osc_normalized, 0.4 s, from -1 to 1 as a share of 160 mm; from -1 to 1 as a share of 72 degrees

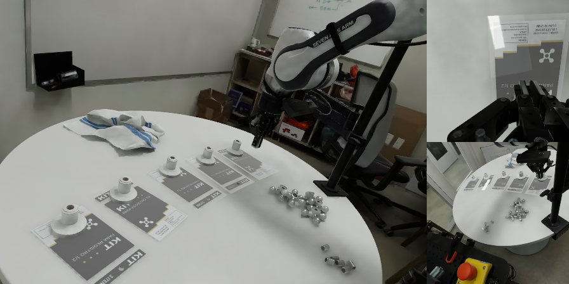R 654 -331 69, 2 -3 -100, 20 98 -3, 9. Camera 380 460 403, 43 -81 -41, -80 -55 25

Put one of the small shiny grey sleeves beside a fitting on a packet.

[-0.003, 0.003, -0.105, -0.001, 0.001, 0.005, 1.00]
